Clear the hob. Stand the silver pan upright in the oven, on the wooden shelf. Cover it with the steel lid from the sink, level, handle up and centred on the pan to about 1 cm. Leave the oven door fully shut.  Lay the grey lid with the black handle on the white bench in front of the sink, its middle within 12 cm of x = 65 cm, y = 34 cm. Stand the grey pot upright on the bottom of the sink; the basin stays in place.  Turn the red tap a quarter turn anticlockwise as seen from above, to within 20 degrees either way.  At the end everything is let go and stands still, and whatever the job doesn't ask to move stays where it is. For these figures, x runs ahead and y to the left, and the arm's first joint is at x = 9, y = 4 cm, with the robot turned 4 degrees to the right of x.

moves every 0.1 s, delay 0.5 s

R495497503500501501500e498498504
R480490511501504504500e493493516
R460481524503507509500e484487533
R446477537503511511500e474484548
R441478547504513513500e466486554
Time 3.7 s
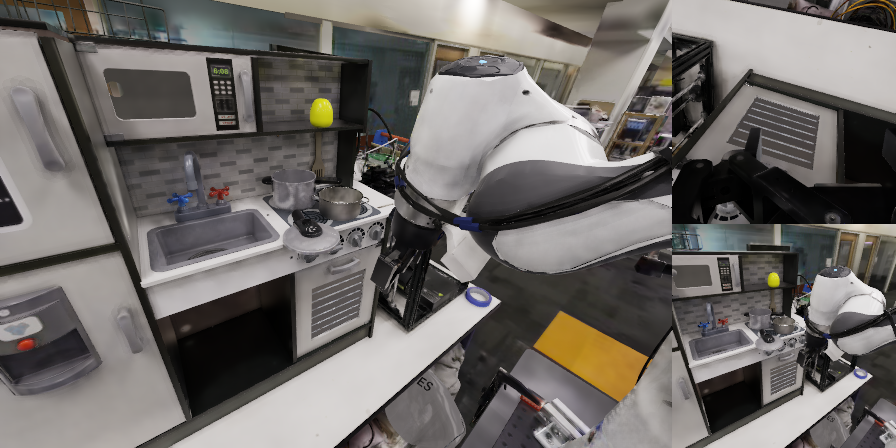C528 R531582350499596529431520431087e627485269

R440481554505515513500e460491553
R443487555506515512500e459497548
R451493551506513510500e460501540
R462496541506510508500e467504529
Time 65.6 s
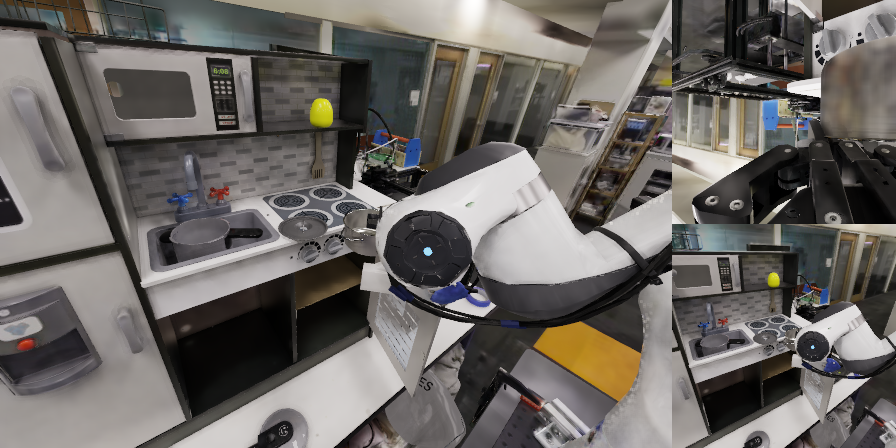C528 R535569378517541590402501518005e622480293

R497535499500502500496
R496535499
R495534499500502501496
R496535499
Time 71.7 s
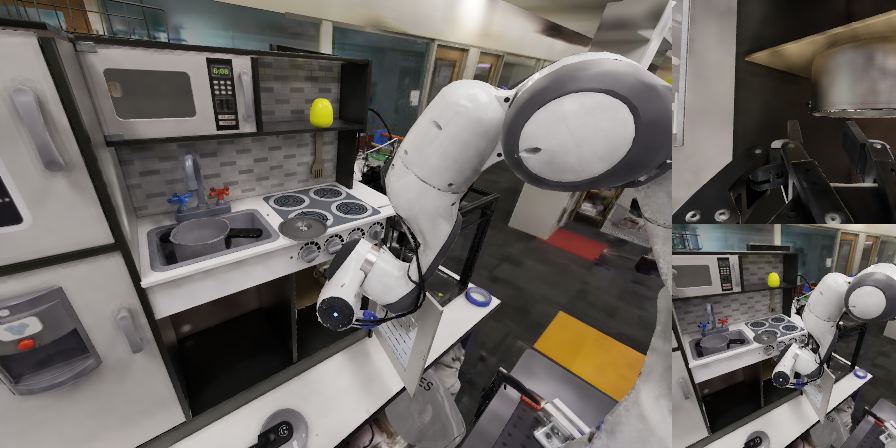C528 R516633420514541590401501516036e559507325

R496498465
R496497465e502495490
R494490468e506491490
R494484470
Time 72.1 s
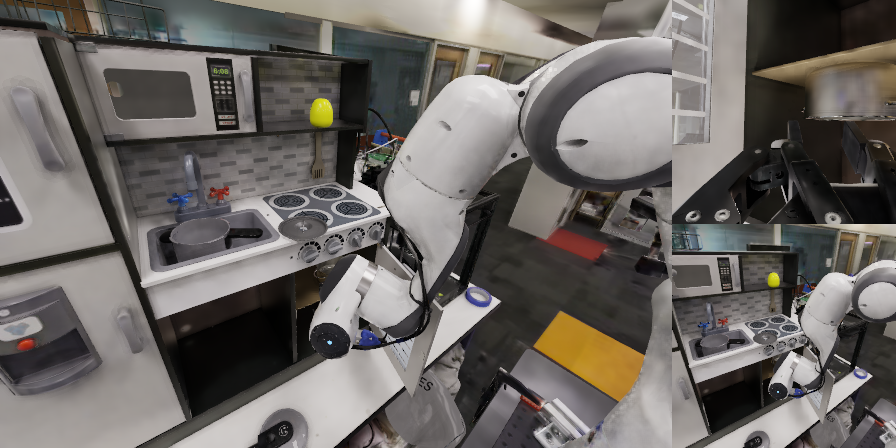C528 R514634406514541590401501516036e559505319

R493467477
R493454481
R493444489
R494444493
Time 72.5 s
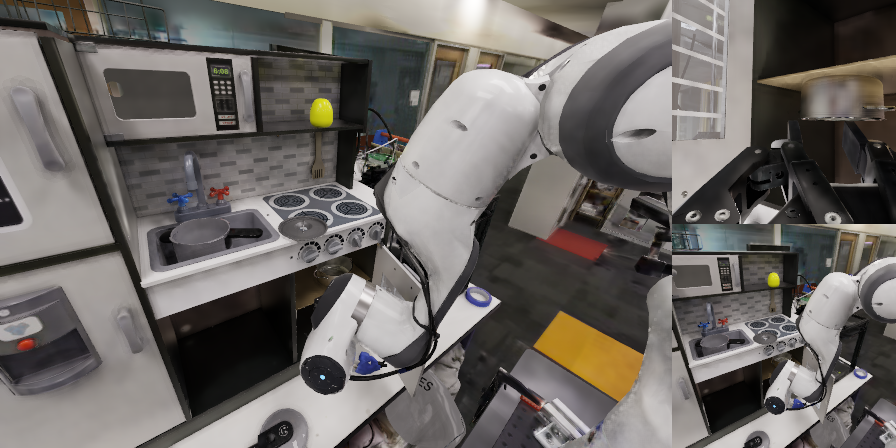C528 R511633391514541590401501516036e559502314

R493445494
R492444493
R493444493
R493444494
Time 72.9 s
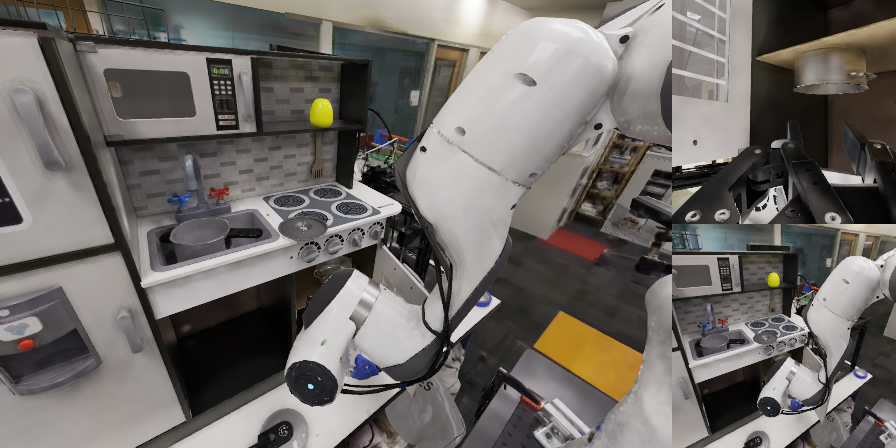C528 R508618382514541590401500516036e567495309

R487450500498498500500
R482454505497495500500
R479468514495493500500
R478479519494493500500
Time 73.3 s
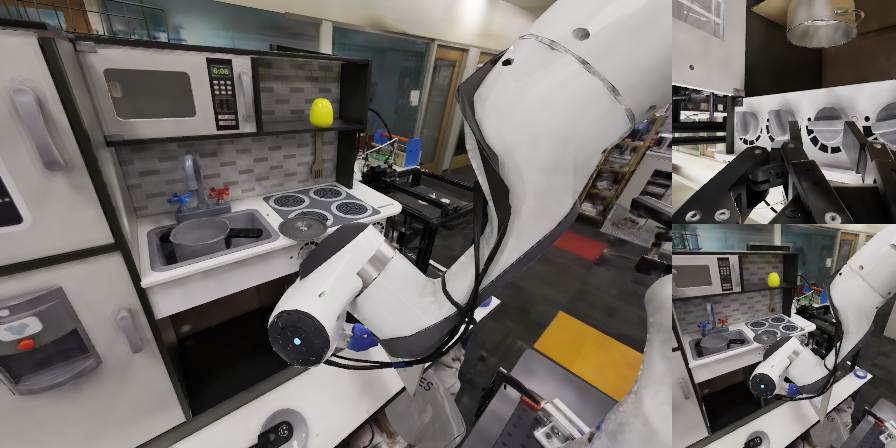C528 R505595380514541590401500516036e581486303

R477489520494492501493
R479492518495493501493
R484495514496494500500
R491498509498497500500
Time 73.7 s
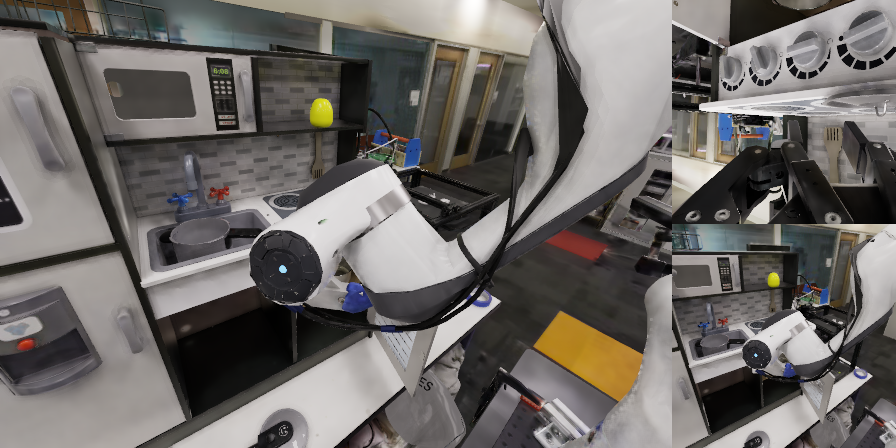C528 R498574380510543590401501511036e591482300

R492499506498498500500
R492499506497497500500
R490497508497497500500
R493498509498498500500
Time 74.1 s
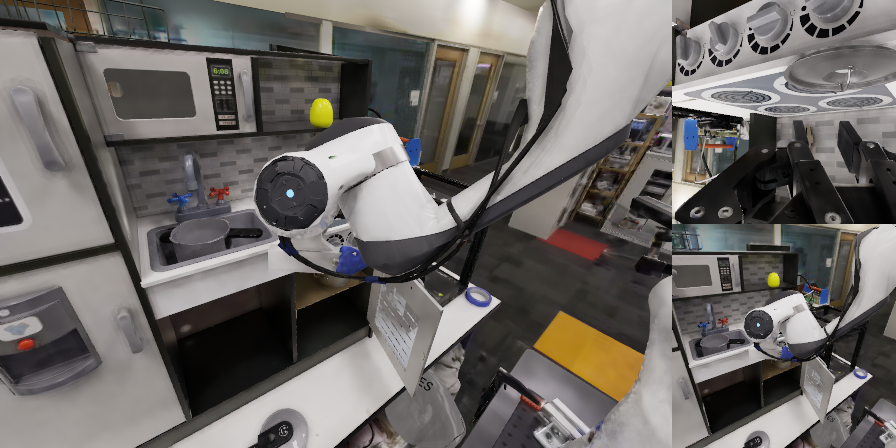C528 R490568387500550587400501500029e593482301

R493500505499498500500
R493500504498498500500
R494499506498498500500
R494499506498498500500
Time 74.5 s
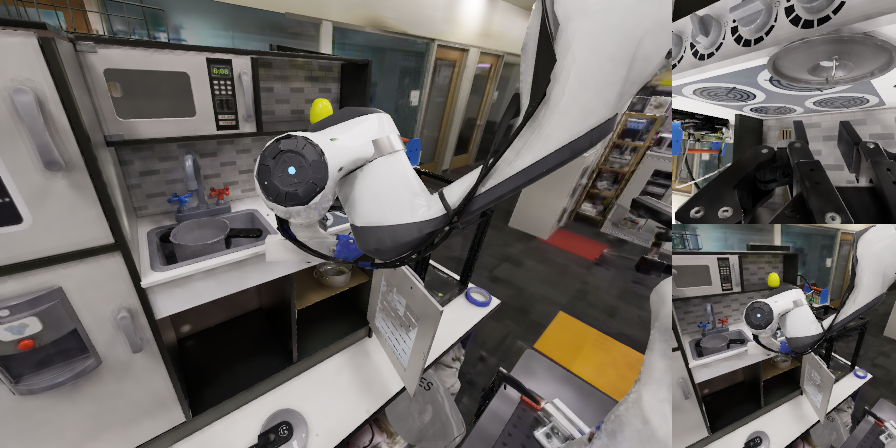C528 R487567390497553585400501496029e592482302

R496500504
R498501502
hold
hold
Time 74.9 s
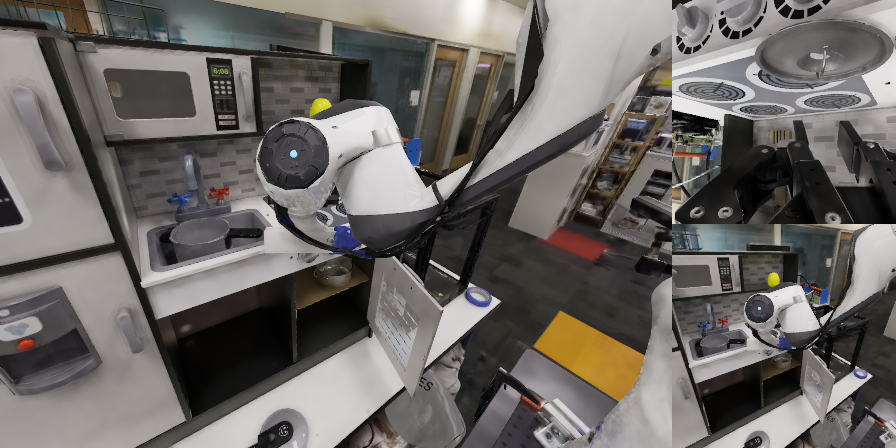C528 R485566392494555583400501493029e592482303

hold
R499507504508500501500
R498514508516500502500
R498520509520500502500
